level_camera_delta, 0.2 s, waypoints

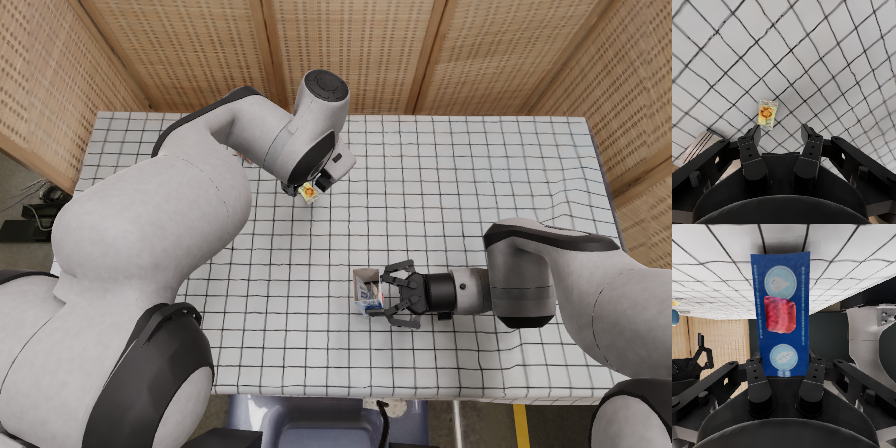R 79 739 133, -99 16 -3, 3 -1 -100, 50. L -70 760 399, -19 98 2, -64 -11 -76, 57. Camera 857, 1 93 36, 100 -1 0

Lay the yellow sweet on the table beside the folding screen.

R501503506500502511460 L503534515497517487499
